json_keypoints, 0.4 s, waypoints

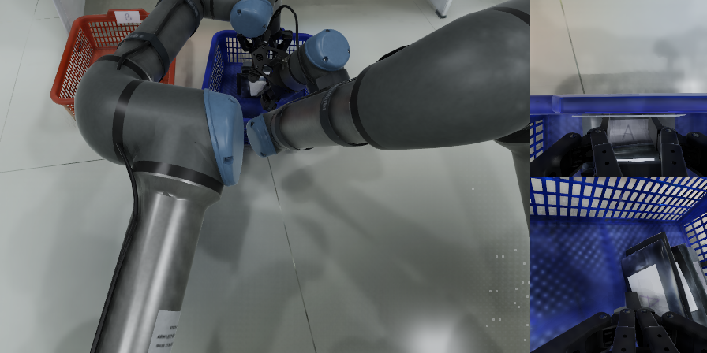R 755 -18 26, 48 39 -79, 88 -27 40, 1. L 889 -23 39, 22 -1 -98, -7 -100 0, 44. Camera 0 -3 703, 60 -2 -80, -1 -100 2
{"right": {"points": [697.3, -64.0, 120.2, 745.9, -14.8, 21.6, 763.9, -20.3, 29.9]}, "left": {"points": [862.2, -22.2, 156.2, 886.7, -55.5, 39.0, 890.9, 8.7, 39.3]}}

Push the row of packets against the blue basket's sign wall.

{"right": {"points": [701.9, -64.2, 120.4, 750.8, -15.1, 21.9, 768.3, -20.4, 30.0]}, "left": {"points": [862.2, -22.3, 156.4, 886.7, -55.6, 39.2, 890.9, 8.6, 39.5]}}
